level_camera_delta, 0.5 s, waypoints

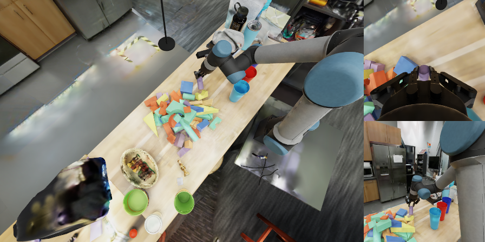R 112 826 547, -24 96 15, 89 15 42, 27. Camera 917, 0 95 30, 100 0 0

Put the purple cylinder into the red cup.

R501468506530500509473
